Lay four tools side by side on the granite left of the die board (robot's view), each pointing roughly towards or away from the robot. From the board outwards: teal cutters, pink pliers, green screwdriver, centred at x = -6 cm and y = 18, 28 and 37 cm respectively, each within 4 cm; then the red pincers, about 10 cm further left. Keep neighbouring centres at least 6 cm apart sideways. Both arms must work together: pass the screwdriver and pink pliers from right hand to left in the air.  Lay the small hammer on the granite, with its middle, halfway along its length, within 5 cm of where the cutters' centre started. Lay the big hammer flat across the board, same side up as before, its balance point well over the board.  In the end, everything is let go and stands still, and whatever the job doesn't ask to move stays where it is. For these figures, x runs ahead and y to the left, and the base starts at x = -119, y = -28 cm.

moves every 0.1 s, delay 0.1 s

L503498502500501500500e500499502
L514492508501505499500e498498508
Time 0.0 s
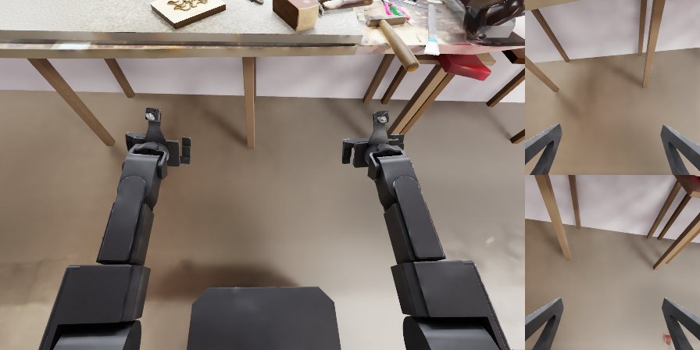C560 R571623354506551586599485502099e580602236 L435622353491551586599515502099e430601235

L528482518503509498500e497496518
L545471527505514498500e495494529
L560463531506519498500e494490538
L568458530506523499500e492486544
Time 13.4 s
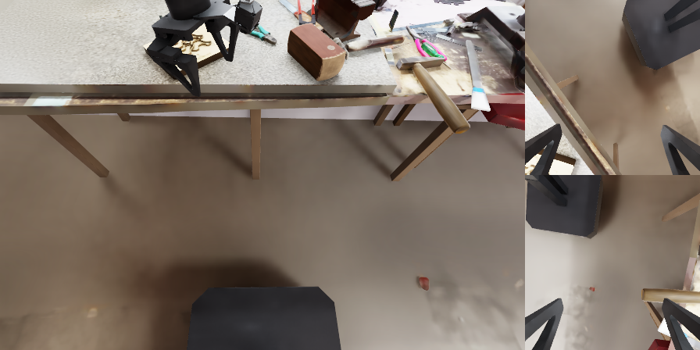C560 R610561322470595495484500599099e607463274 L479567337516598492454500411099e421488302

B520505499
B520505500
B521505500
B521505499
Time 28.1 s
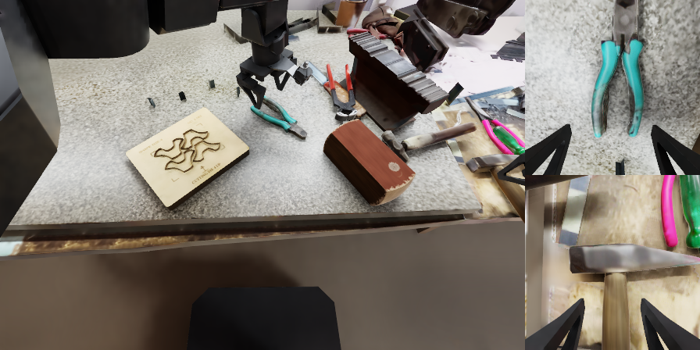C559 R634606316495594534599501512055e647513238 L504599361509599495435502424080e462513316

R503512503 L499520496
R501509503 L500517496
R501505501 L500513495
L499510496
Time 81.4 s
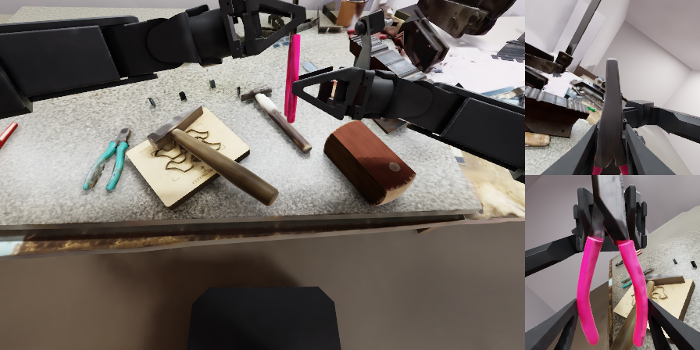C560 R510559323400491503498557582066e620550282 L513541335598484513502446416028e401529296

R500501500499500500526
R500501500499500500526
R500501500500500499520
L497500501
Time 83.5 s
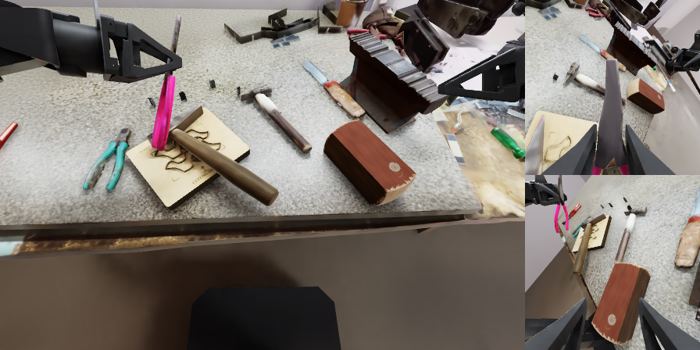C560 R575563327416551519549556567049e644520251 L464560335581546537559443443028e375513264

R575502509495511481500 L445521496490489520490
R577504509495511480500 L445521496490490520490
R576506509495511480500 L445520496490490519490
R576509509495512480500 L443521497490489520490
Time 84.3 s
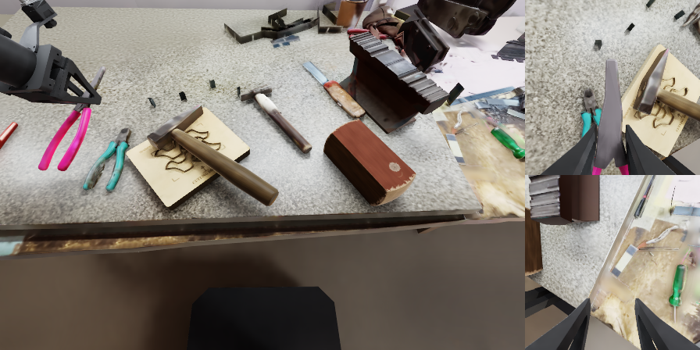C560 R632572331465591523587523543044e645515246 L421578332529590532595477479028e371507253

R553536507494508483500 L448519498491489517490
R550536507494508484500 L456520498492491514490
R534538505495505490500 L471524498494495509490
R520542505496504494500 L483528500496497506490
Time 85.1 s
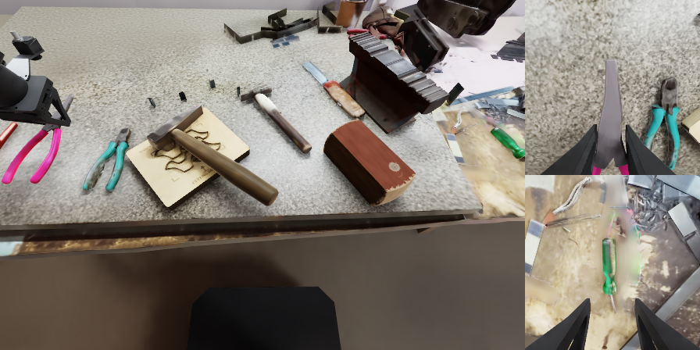C560 R656594337493598518595501530044e641521258 L400591332502597524600499496028e372508257

R499507498 L499506497
R499507498 L498506497
R499507498 L498506497
R499506498 L498506497
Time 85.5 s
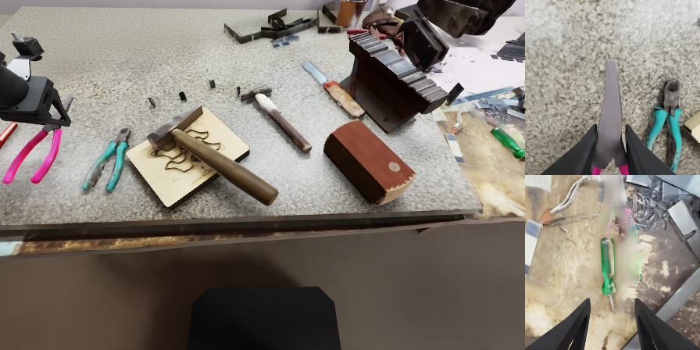C560 R656595336494598518596501530044e641521258 L399592332501597524600500497028e372509257

R499505499 L499505498
R499502500 L499503499
L500502499
hold
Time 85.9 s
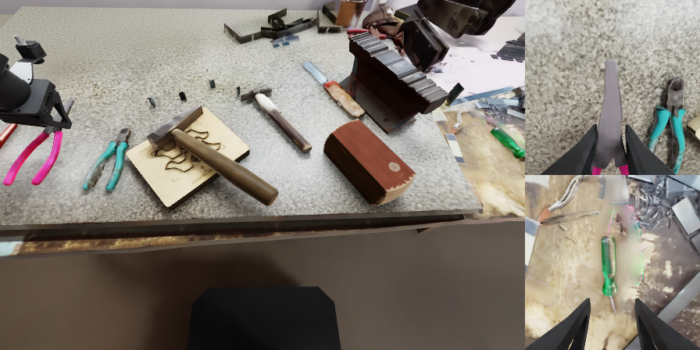C560 R656596336494598517595501530044e641522259 L399593331501597522600500497028e372509258

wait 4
R498506500500499500500 L500504499
R495513500500498500500 L500509499
R494526501 L499520499
R494534504499498500500 L499527500
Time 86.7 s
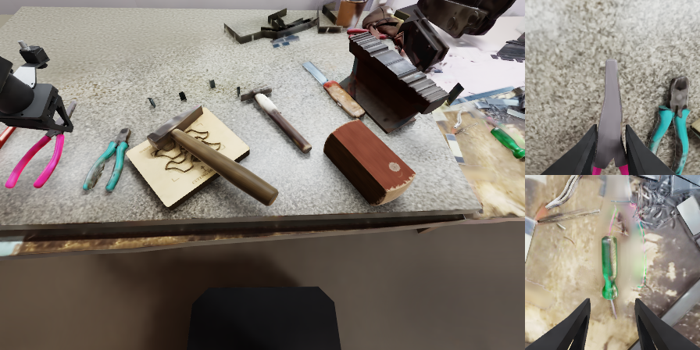C560 R655600336494598518595500531044e640523260 L399595331500598522600500496028e373510259

R496533504 L499527498
R498527504 L498522498
R502517502 L498513500
R503512501 L499509501
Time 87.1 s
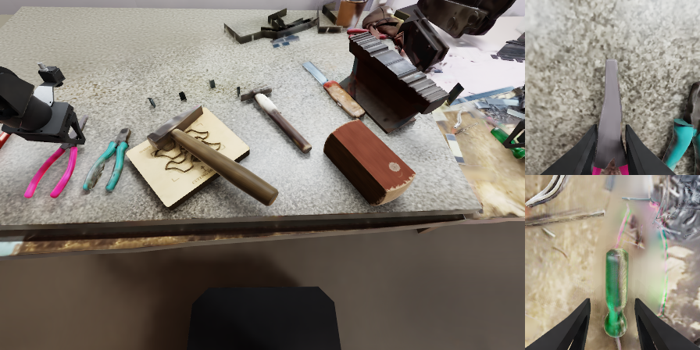C560 R653612338493598517594501533044e638528266 L399605331500598521600501496028e374513263

R502506501 L500504501e499506499
Le499505498
R500501501500500500493 L500498502502499500522
R499502501500500500493 L500498500501499500522
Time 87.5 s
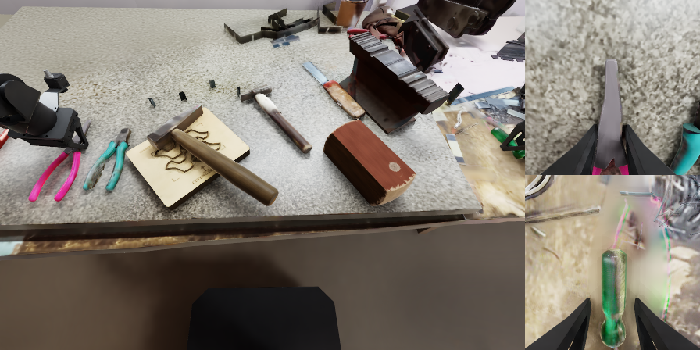C560 R654613338493598517594501533042e637529267 L398608330500598520600501496030e374515263

R498501501500500500486 L501498500501500499517
R496501501500499500486
R496501500500499500486
R496501500500499501486
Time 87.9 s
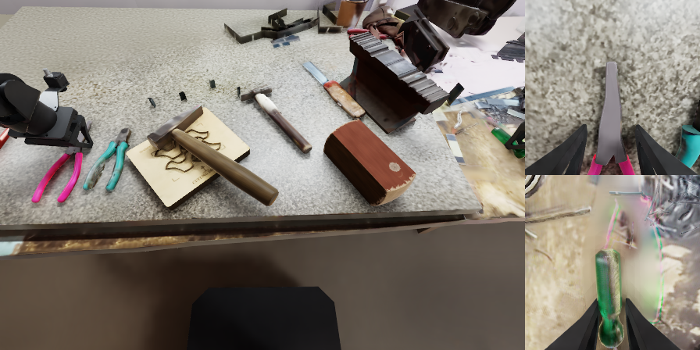C560 R655614338495598517595500531023e637530267 L399607331500598521600501497048e374515263

R495501500500498501487
R496501499500499500493
R497501500500500500493
R498501499500499500493 L499496499
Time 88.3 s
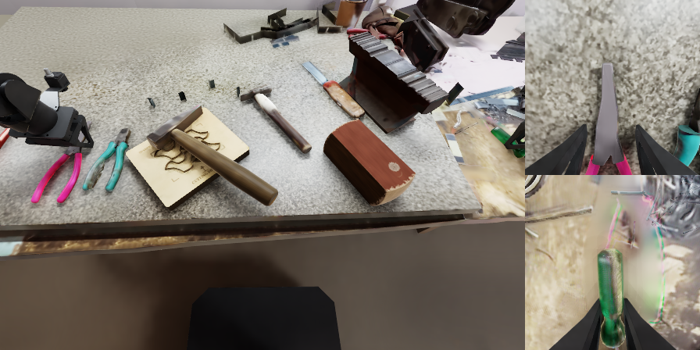C560 R655614339494598517595500531021e637530267 L399607331501598521600500496048e374515263

R499501498 L499493498
R500494498 L498484497
R500488498 L497475497
R501468499 L498465500
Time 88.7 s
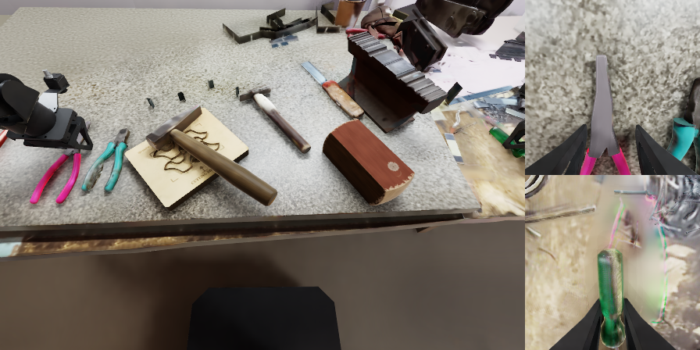C560 R656616341494598516594500533021e640531269 L402608331501598519600500496048e376516264

R504450501 L500462500503500500500
R506433504505502502490 L507467500504502497500
R504429504506502503490 L512471501505503494500
R484434502508500508490 L521472501506505490500
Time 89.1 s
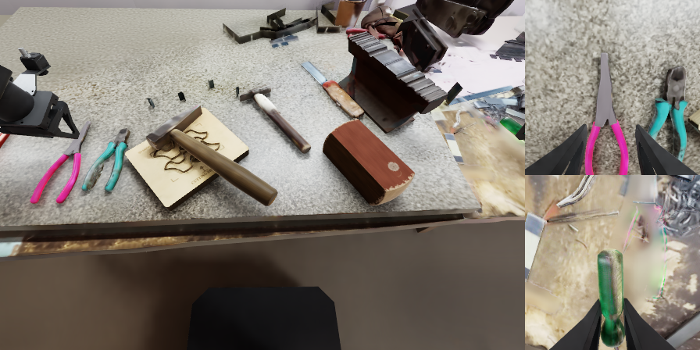C560 R652602340492599512593503536021e642526265 L403597330503598522600498495048e374513258

R467437501510498514490 L528471502508506487500
R457442496509495516490 L535469503510507484500
R454445497510495517490 L538467503511508482500
R450450496510494518490 L539467502511508482500
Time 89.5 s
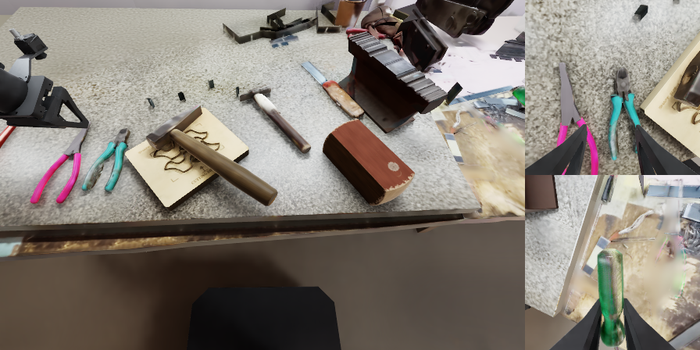C560 R636583339470594519589520541021e646520256 L416588330525592529596479484048e372512252

R448454495510495518490 L539468502511508482500
R446461494510495518490 L540471501510509482500
R442466493509494519490 L541474500509509482500
R440476492508494518490 L541479499509508482500
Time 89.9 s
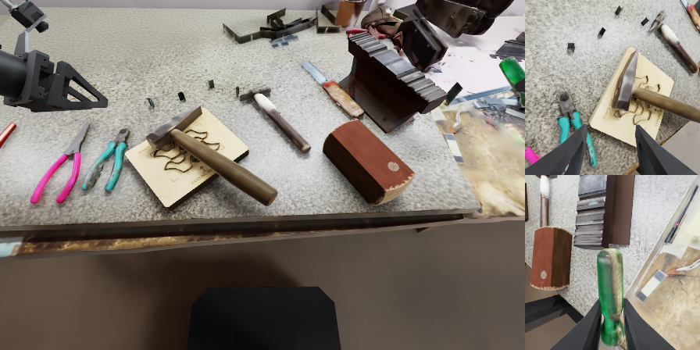C560 R612568338444579524576539552021e647519251 L434575331553576537584458467048e371512250

R440485491508495518490 L544484498509509482500
R438490490507494518490 L547486498508510482500
R437492491506494518490 L551487499508511482500
R434493492506494519490 L552489499508511482500
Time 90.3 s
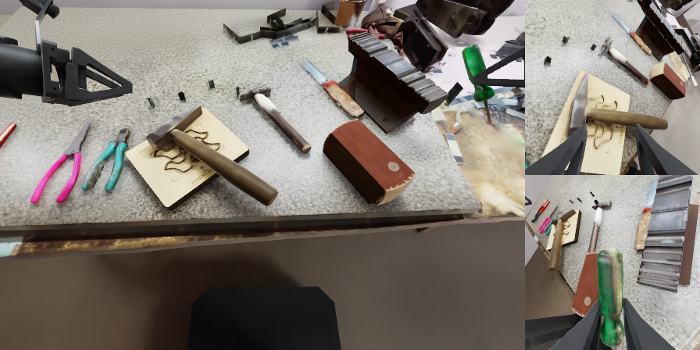C560 R587564335423559526560551561021e647521252 L450567330575553539566444451048e372514253

R430495492507492519490 L549491499508510483500
R431496492507492518490 L549493500508509483500
R432496493506493517490 L548493502508509483500
R432495493506493518490 L548495502508510483500
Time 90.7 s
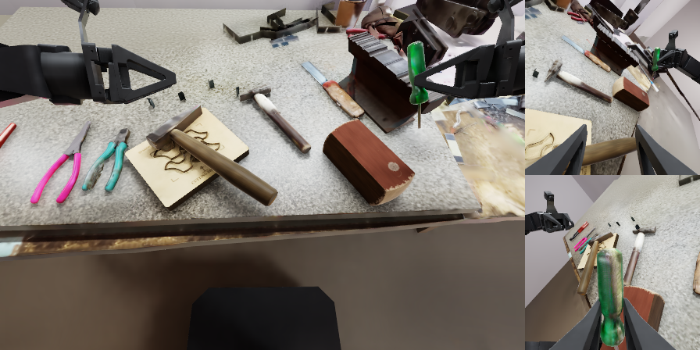C560 R559563332408533523539559571021e644528260 L471562329591526533542437435048e377519265

R432494493507492519490 L548495503509510483500
R434495494507493519490 L545496504508508484500
R435494496507494519490 L543496504507508485500
R443493497506495517490 L535496504506506488500
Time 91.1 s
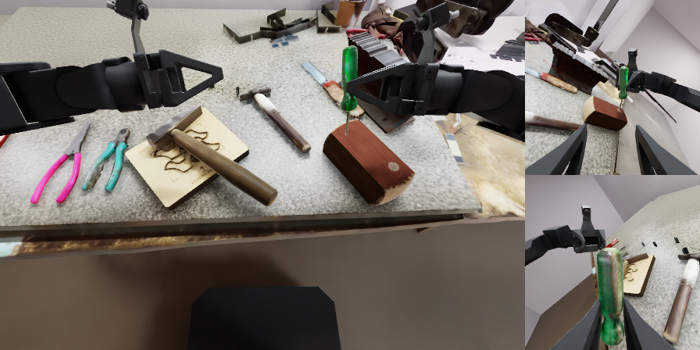C560 R531563327401506514515560579021e635541274 L489558328598498521516439423048e385528279

R450494500505496514490 L528498506505504490500
R470496506504499509490 L517499505503503494500
R483497509503500506490 L512501505502502497500
R497497511502502502490 L506500504
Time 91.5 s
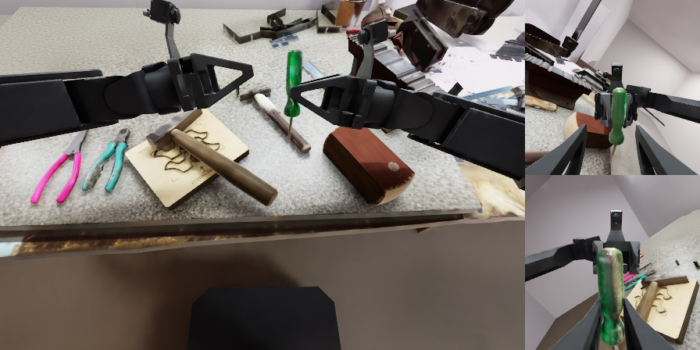C560 R512562323401487505497557582021e624553284 L499557328598485514503442418048e392535287

R503498512501503500490 L504501504
R505497510501503500490 L502502503
R506497511501503500490 L502502503
R506497510501503500490 L502501502
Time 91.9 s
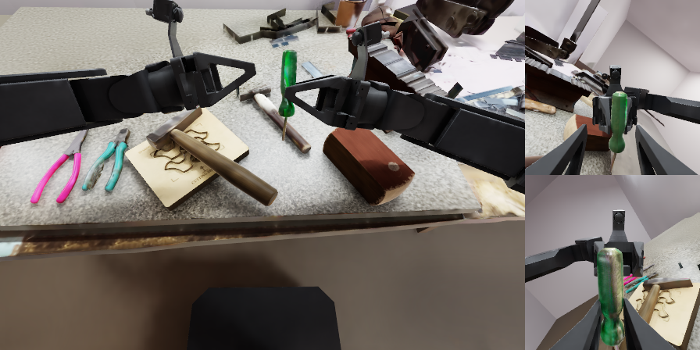C560 R511562323401485505495557582021e622555285 L500557329598484514502443418048e393535288

R505497510501503499490 L502501502
R504497508 L502501501
R504498505
R503498503
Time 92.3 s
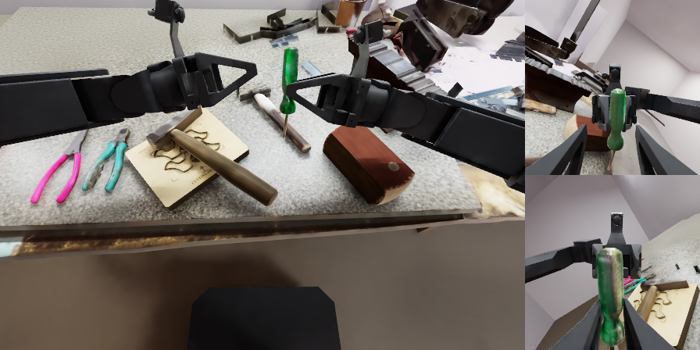C560 R511562325401485506497556583021e622555285 L500557329598484514502443418048e393536288

R501498502
R501498501
R501498501
R501498501
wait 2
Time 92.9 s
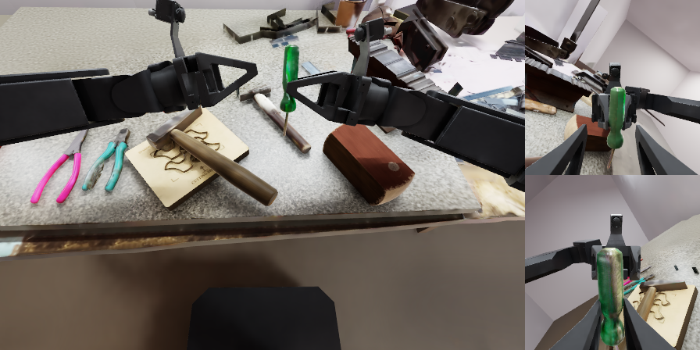C560 R511561325401485506497556583021e622555285 L500557329598484514502443418048e394536288

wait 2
L505498500
L510496500
L521490498502500499500
L529485498503501499500
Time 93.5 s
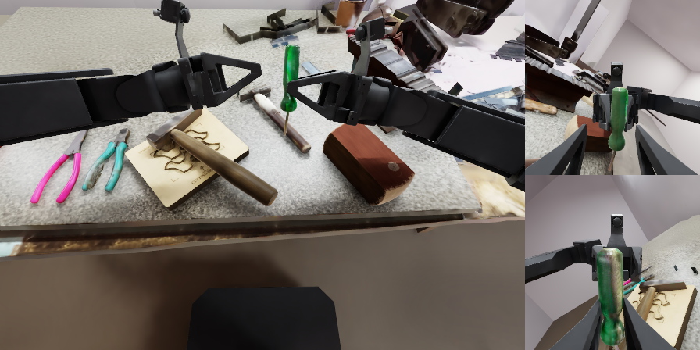C560 R511561325401485506497556583021e623554285 L502557330598484515504443418048e395536290

L530483494503503499500
L526484496502502499500
L517486499
L513487499
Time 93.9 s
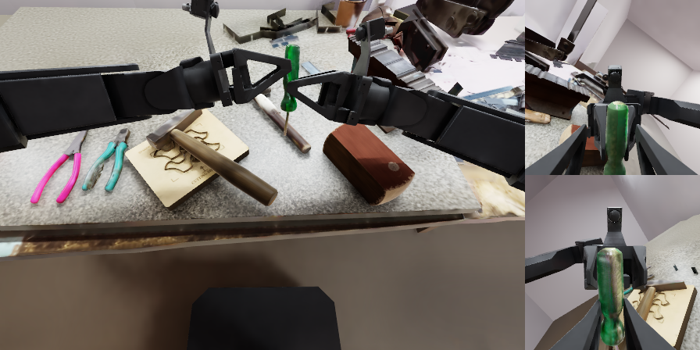C560 R512561325401485506497556583021e623554285 L513555330598484514503444417048e400537294

L507490499
L503490499
L501491499501501499493
L500491500501501499493
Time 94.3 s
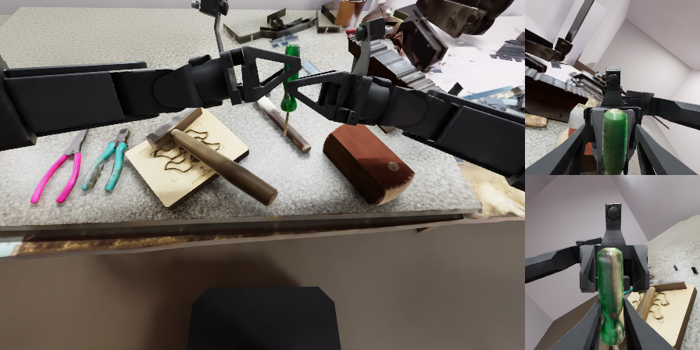C560 R512561325401485506497556583021e623554285 L515555330598484514503445417047e402538296

L500491500501500499486
L501494500501500500486
L501496498500501500486
L500498499500500500486
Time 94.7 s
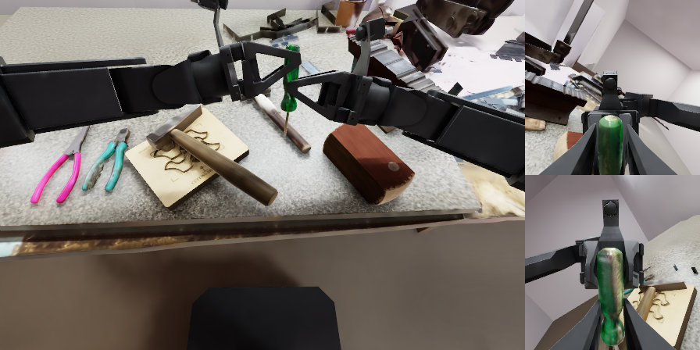C560 R512561325401485506497556583021e623554285 L515553330598483514502445416027e402537296

L500499500500500500486
L500500498500501500488
L500500499500500500489
L500500500500500500493
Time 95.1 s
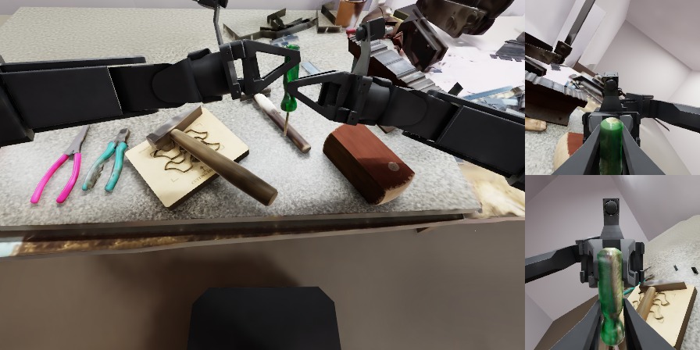C560 R512561325401485506497556583021e623554285 L515553331598483514503445416018e402537296

L500500499500500500493
L500500499500500500493
hold
R500500500500500500526
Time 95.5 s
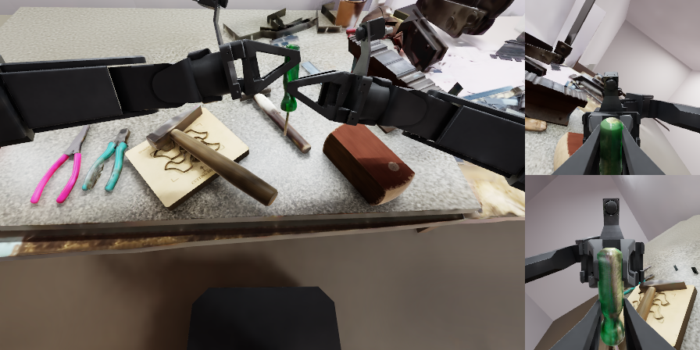C560 R512561325401485506497556583021e623554285 L515553331598483514503445416018e402537296

R500500500500500501526
R500500500500500500520
L499501502
L499501502
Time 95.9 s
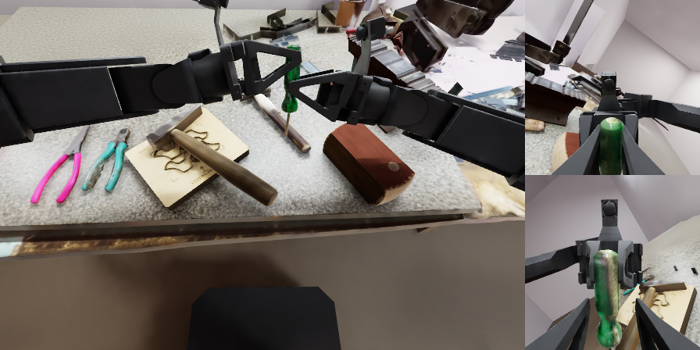C560 R512561325401485507497556583045e623554285 L515552330598483514502445416018e402536296

L499501502
L499501502
R505501499 L492502501
R510502499 L486503500
R524505498 L469508501498497504490
R534508498 L454512502496495508490
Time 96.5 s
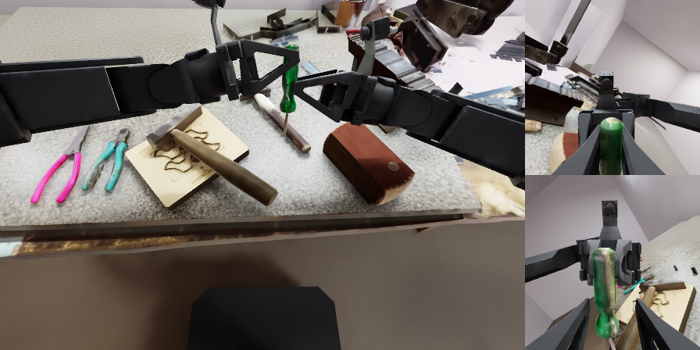C560 R514561325401485505496555583045e624553283 L513552329598483513501445416018e399535294

R540510500 L439513503493492513490
R540512500 L436514502491490518490
R529510500 L432512502490489520490
R519508502 L431512501490490520490
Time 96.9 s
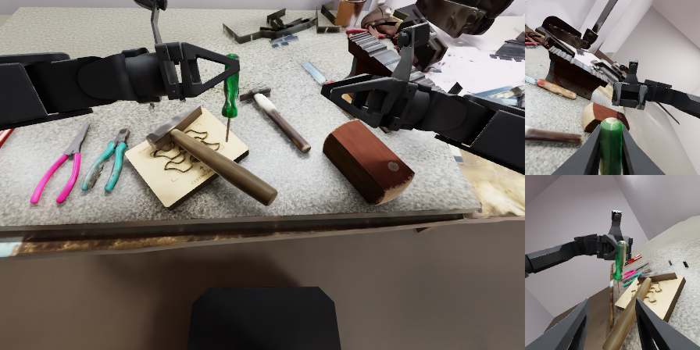C560 R528562324401485506497554584045e630550277 L490558331597505525523439424018e386527280

R508505500 L432513501490489521490
R503504500 L432514503490488520490
R502503500 L432512502490489519490
R502503500 L431513503489489520490
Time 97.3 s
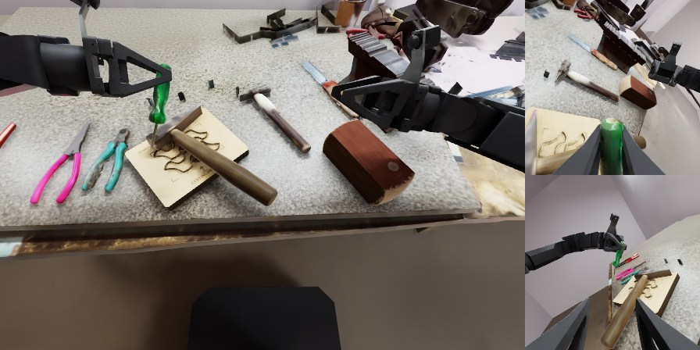C560 R531563324401486506497555584045e632549276 L463564332586538535551440439018e375517262

R501503500 L429513505490488520490
R502503500 L427513508491487520490
R501503500 L426515507490487521490
L427515507490487521490
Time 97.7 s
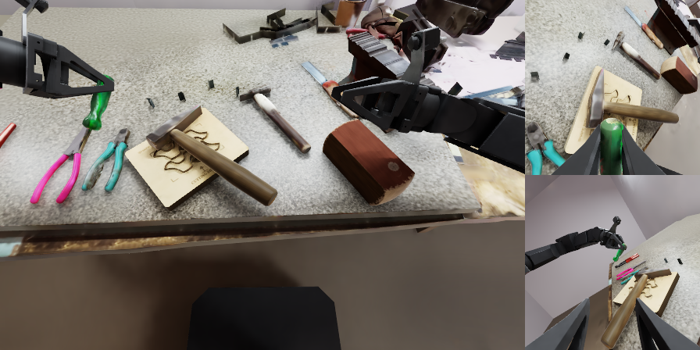C560 R531563324401486507498555583045e632549275 L437570333565567537575451457018e372513251

L427515506491487520490
L427517506491487520490
L426519505490486520490
L426520504490486520490
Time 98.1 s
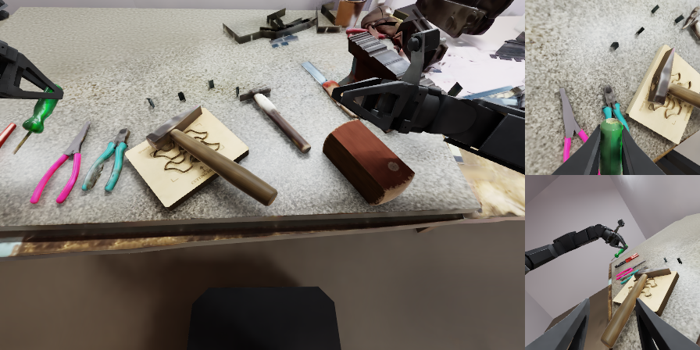C560 R531564324401486507498555583045e632549275 L409577335536587534593472475018e371511247

L431521504490488520490
L436522503490489518490
L457526505493492513490
L472531504495495509490
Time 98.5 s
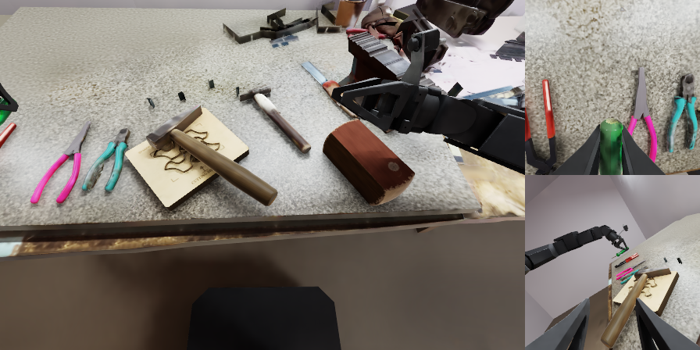C560 R531564324401486507498556583045e632549275 L383585335507596526600495493018e371511250

L487531499496498505490
L493530495496499502490
L497517496
L498510497
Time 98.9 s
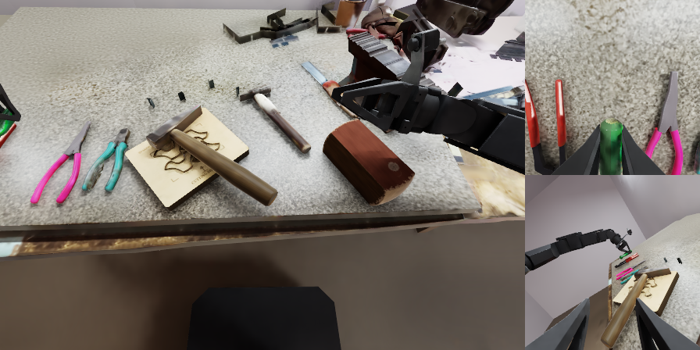C560 R531564324401486507498556583045e632549275 L378593336501597523600500497018e373512254

L500506498
L501506498
L501506498
L500506498
L499504499
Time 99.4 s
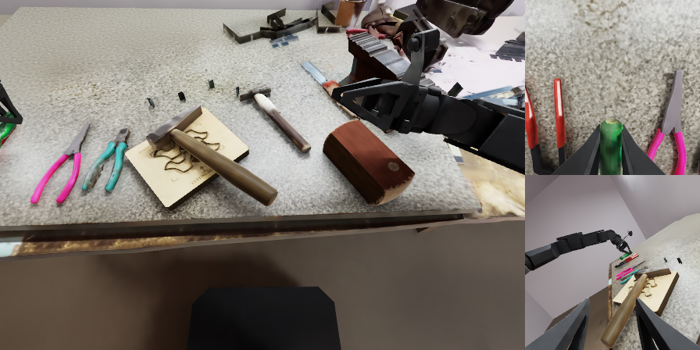C560 R531564324401486507498556583045e632549275 L378594336500598522600500497018e373513255

hold
hold
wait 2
L501508500
L501516500
